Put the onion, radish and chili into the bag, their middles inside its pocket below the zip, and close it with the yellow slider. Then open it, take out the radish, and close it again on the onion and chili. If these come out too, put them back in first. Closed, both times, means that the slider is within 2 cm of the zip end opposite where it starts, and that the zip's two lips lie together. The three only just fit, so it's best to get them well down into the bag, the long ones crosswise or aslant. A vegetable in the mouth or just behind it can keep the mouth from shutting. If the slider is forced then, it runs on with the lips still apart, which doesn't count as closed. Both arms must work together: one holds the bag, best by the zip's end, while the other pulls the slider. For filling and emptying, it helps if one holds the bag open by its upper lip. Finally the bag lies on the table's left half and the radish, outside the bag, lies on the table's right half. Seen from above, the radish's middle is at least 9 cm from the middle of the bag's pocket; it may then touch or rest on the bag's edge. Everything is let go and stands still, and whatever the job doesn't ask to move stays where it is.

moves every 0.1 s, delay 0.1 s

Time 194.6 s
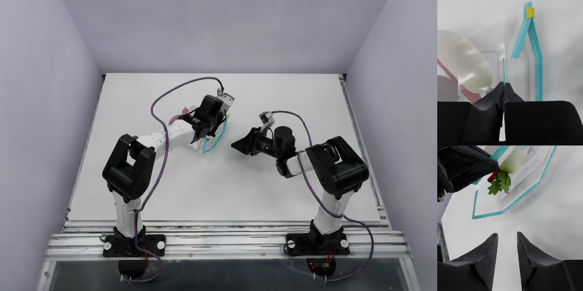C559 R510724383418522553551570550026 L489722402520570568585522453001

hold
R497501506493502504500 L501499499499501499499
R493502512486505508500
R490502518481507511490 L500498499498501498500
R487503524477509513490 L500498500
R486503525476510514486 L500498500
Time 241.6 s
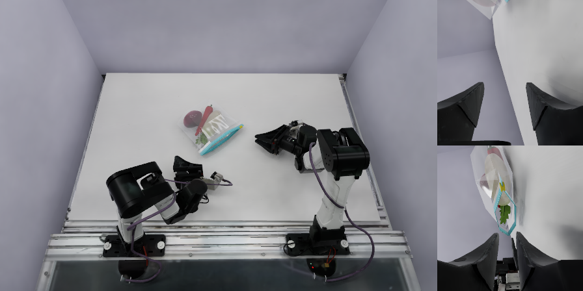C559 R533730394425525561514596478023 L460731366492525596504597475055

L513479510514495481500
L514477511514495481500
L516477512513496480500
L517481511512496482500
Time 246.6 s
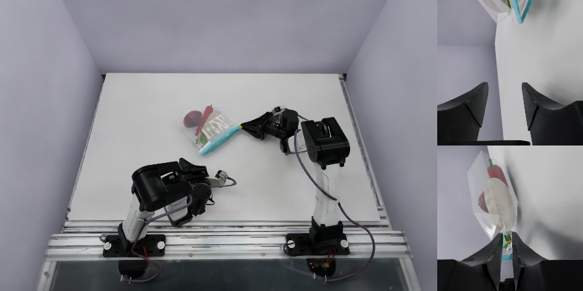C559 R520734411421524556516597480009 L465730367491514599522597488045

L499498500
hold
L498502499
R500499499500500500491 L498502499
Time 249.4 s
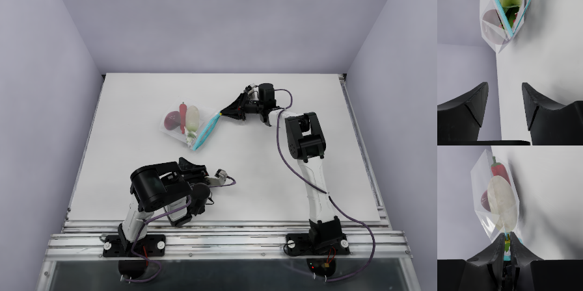C559 R498731427406524525522597487008 L465729367491513599523597489044

R489505495499491500492
R490506495499491500492
R493506494499493500492
R496506493498494501492
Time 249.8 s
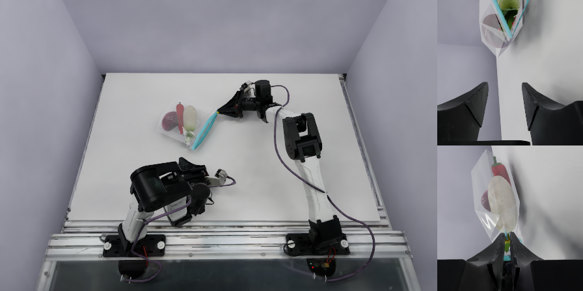C559 R495731428405525521523597489008 L465729367491513599523597489044

R498506492498495501492
R499505493499495501492
R499504493499495501492
R499503493500496501492
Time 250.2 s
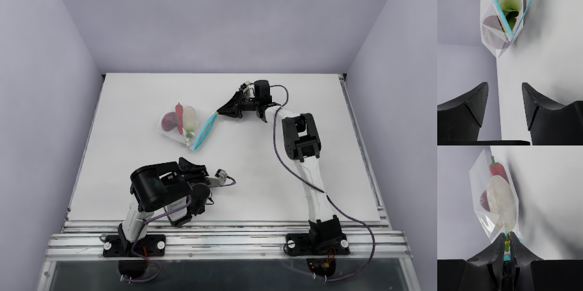C559 R495732427405525520523596487008 L465729367491513599523597489044

R499502494500496501492
R499502495
R499502497
R499501499
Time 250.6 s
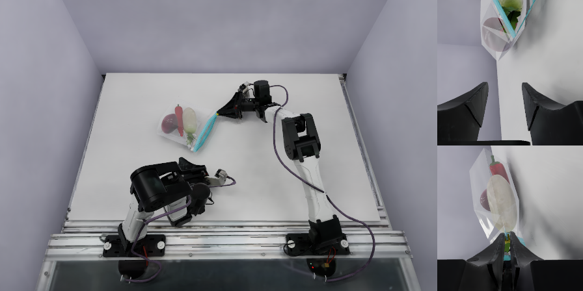C559 R495733426404524516523597488008 L465729367491513599523597489044

hold
hold
hold
hold
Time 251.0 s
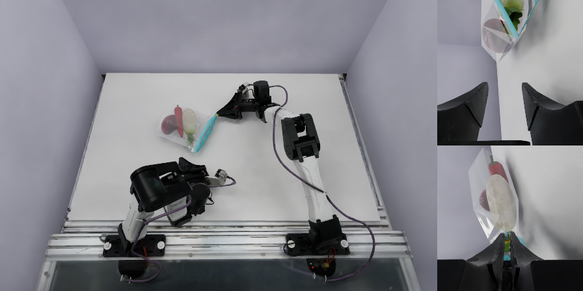C559 R494733425404524516523597488008 L465729367491513599523597489044

hold
L505502508
L510503516
L515504523
L520502529501500498500
L520501529
L519501527
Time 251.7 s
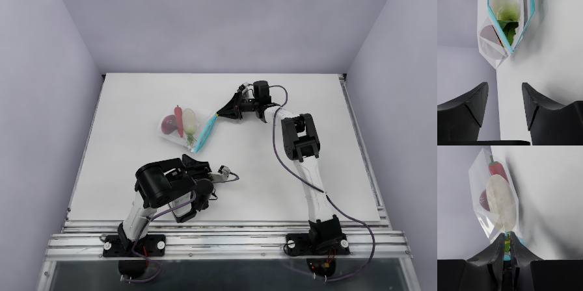C559 R494733425404524516523597488008 L468731373490513599523597490044

L514500520
L512499518
L511499516
L511498517
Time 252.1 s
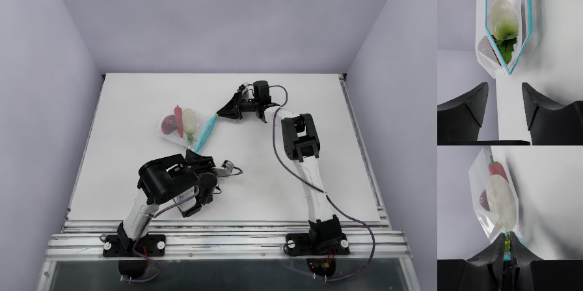C559 R494733425404524516523597488008 L471732377489513599523597490044

L510498515
L509498514
L509498513
L510498514
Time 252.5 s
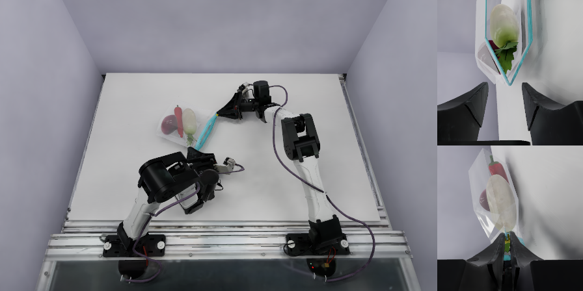C559 R494733425404524516523597488008 L472732380490513599523597489044

L509498514
L508498512
L507498510
L506498508500501499495
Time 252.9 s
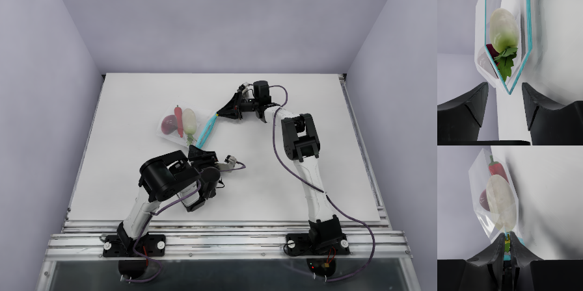C559 R494733425404524516523597488008 L473732381490514599522597489044

L506497508500501499495
L506497508
L506496507
L505495506
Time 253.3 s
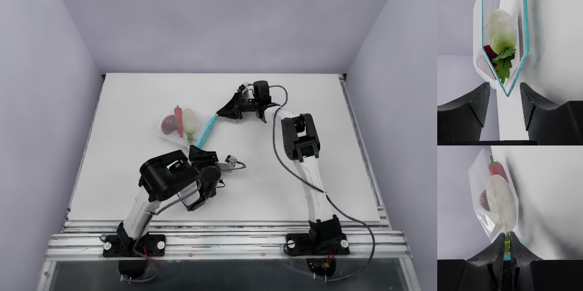C559 R494733425404524516523597488008 L474732383490514598522597488040

L503497503
L501499502501500499495
L501498501501500499495
hold
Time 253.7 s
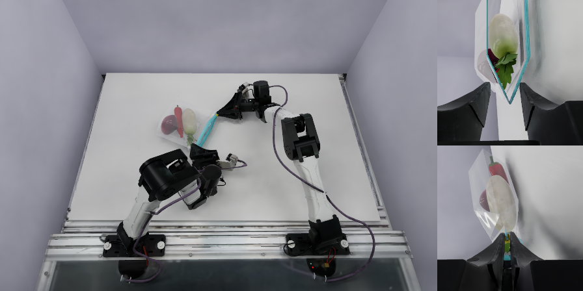C559 R494733426404524516523597488008 L474732383490514599522597488037

hold
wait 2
L500499500501500499495
L501499500501500499495
hold
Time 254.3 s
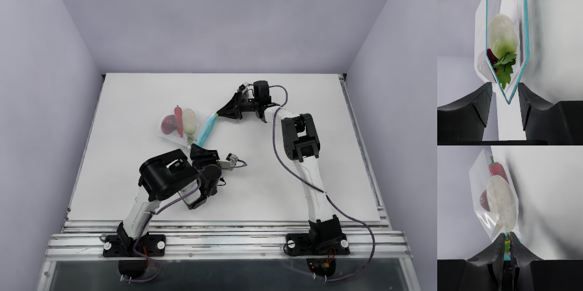C559 R494733426404524516523597488008 L474732383490514599523597488033

hold
hold
hold
L501499500500500499494
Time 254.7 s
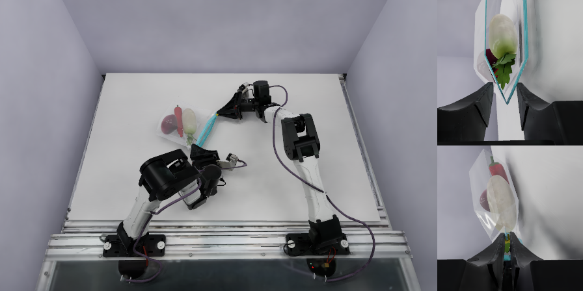C559 R494732426404524516523597487008 L474732383491514599523597489031

L501499500500500500494
hold
hold
hold
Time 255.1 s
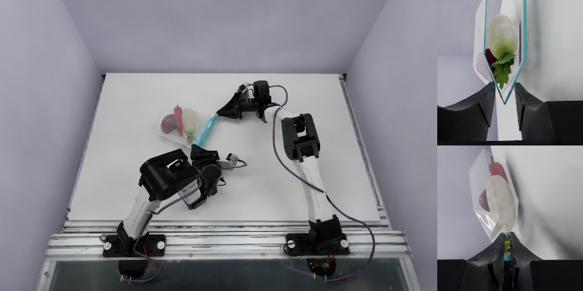C559 R494733426404525516523597487008 L475732383491513599523597489026

hold
L500500500500500500495
L500500500500500500495
hold
hold
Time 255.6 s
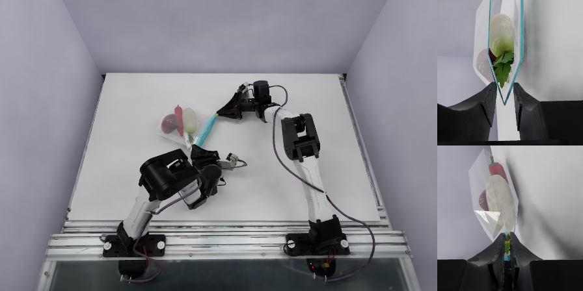C559 R494733426404525516523597488008 L475731384491513599523597489022

hold
hold
L500500500500500500494
L500500500500500500494
L500500500500500500495
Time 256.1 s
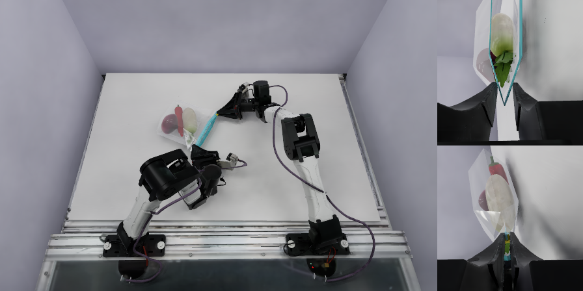C559 R494733426404525516523597488008 L475731384491513599523597489019

hold
hold
hold
L500500500500500500495
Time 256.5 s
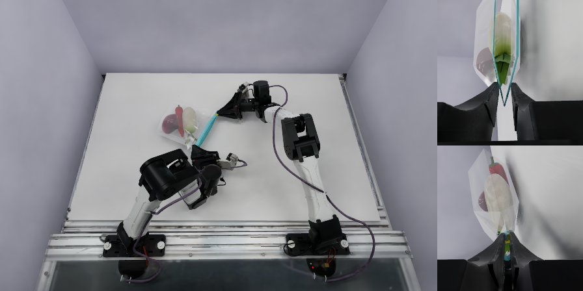C559 R494733426404525516523597488008 L475731384491513599523597489017

L500500500500500500495
hold
hold
hold
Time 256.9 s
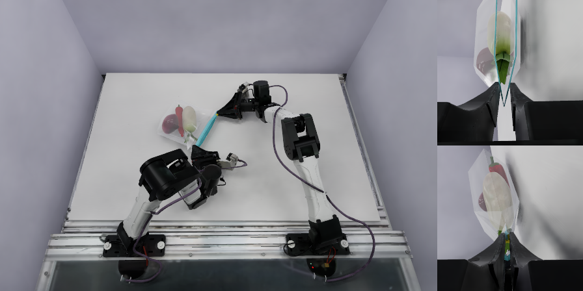C559 R494733426404525516523597488007 L475731384491513599523597489014

hold
L500500500500500500495
hold
L500500500500500500504
hold
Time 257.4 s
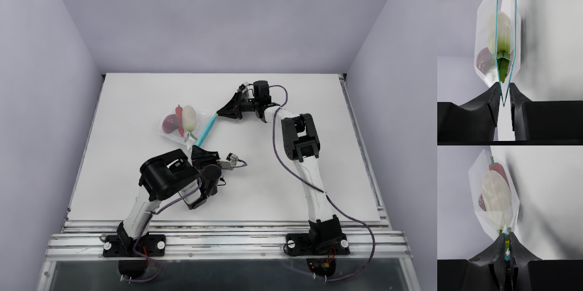C559 R494733426404525516523597488007 L475731384491513599523597489012

hold
hold
L500500500500500500490
hold
hold
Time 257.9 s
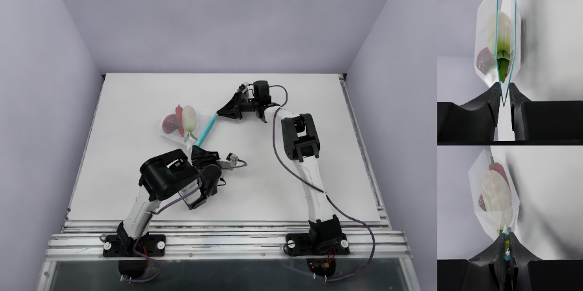C559 R494733426404525516523597488007 L475731384491513599523597489012

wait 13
R500501499500500500516
R500500499500500500516
R500501499500500500514
hold
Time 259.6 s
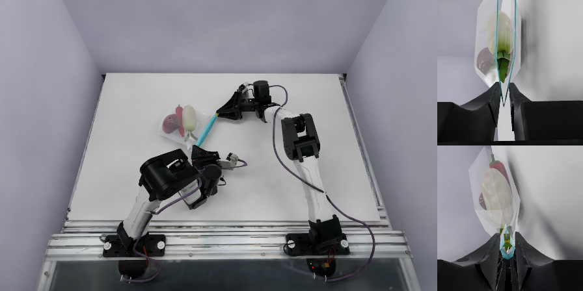C559 R494732425404524515522597488021 L475731384491513599523597489012

R501502502
R500501502
R500500503
R503499502
R506498502
R514496498
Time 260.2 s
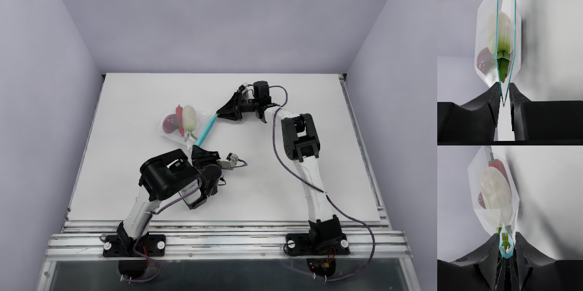C559 R495733424404524515523597487022 L475731384491513599523597489012

R522491496
R519487482507502500490
R514484472512501500490
R504485463516501500486
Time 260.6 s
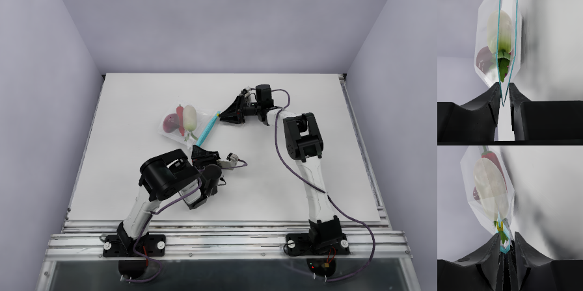C559 R498734419405526515524596484016 L475731384491513599523597489012

R494483465520501501493
R490483475520501501500
R481486476520501502496 L499501499499500500514
R478488477518501502500 L499500499500500500509
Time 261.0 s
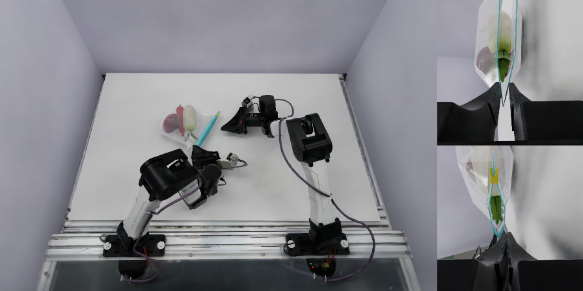C559 R498733406404524516524597493001 L475731384491513599523597489012

R483491484515502502500 L499501499500500500508
R482490487513503502500
R481488490512503503500
R485489495510504502500
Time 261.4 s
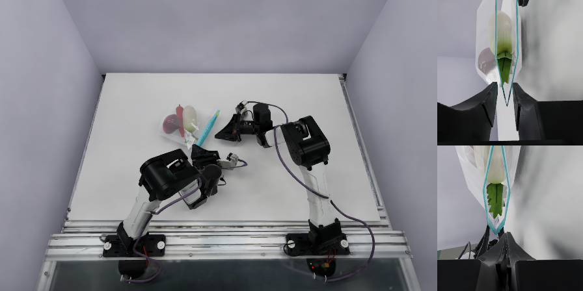C559 R492733397404522516523597503000 L475731384491513599523597489020

R487489500508503502500
R486490508506503501500
R484492513505504501500
R480494515505504501500
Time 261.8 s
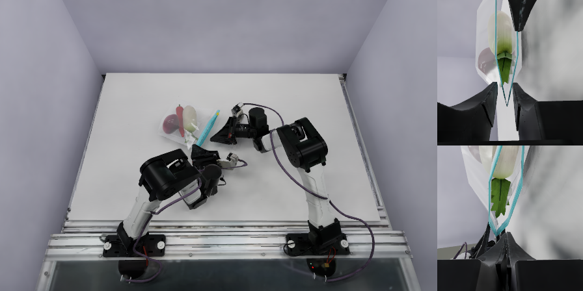C559 R488732394404520518522597508000 L475731384491513599523597489020

R475495516505503501500
R475499515504503500500
R477507514502503499500
R481513511500504499500
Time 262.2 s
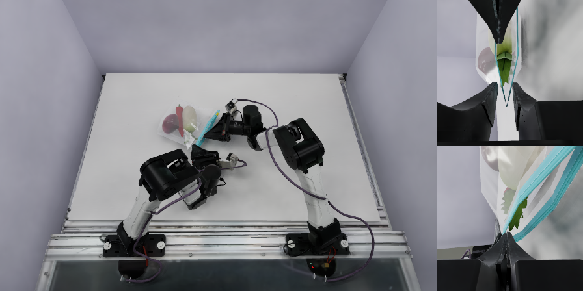C559 R481728395403517518520597514000 L475731384491513599523597489020

R483515509499504498500
R484514506498504498500
R485511506499503499500
R485510507499503499500
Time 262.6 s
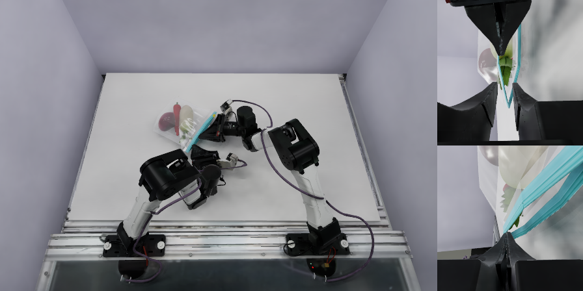C559 R475729395403517518520597514000 L475731384491513599524597489020

R486511508499503499500
R490511509499504498500
R490511509499504498500
R490511509499503498500
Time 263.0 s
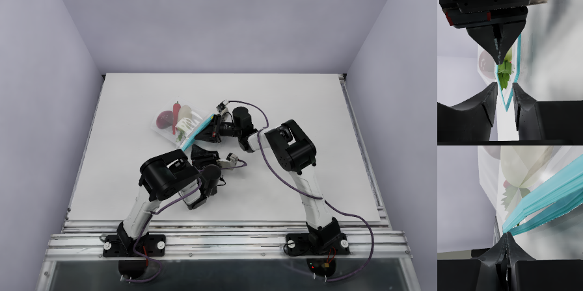C559 R472729394403517518520597514000 L475731384491513599524597489020

R490511509499503499500
R489512509498503499500
R489514508498503498500
R491513509498503498500
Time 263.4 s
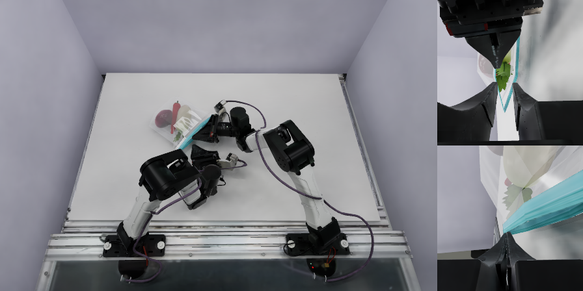C559 R470729394403517518519597514000 L475731384491513599523597489020

R493511509499503498500
R496511509498503498500
R497512509498503498500
R498513509498503498500
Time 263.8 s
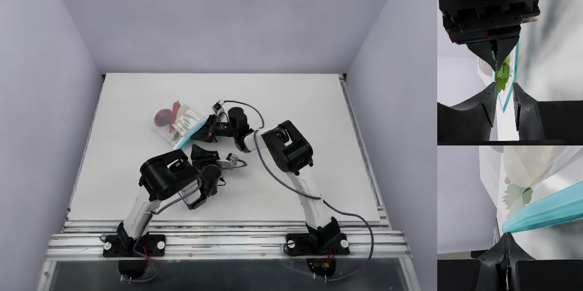C559 R469729394403517518519597514000 L475731384491513599523597489020

R498512509498503498500
R498512507498503498500
R499509504498502498500
R500503502
